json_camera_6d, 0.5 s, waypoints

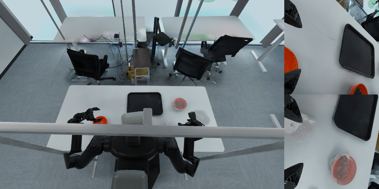R 393 264 1210, -22 -2 98, 94 -28 20, 92. L -414 201 1281, 60 1 80, 39 87 -30, 92. Camera 1351, 1 -52 -85
{"right": {"position": [0.393, 0.264, 1.210], "rotation": [-0.274, -0.958, -0.079, 0.937, -0.285, 0.203], "gripper": 0.092}, "left": {"position": [-0.414, 0.201, 1.281], "rotation": [0.699, -0.493, -0.517, 0.391, 0.870, -0.301], "gripper": 0.092}}

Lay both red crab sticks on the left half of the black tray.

{"right": {"position": [0.393, 0.264, 1.210], "rotation": [-0.274, -0.958, -0.079, 0.937, -0.285, 0.203], "gripper": 0.092}, "left": {"position": [-0.425, 0.263, 1.312], "rotation": [0.841, -0.063, -0.537, -0.211, 0.876, -0.433], "gripper": 0.092}}
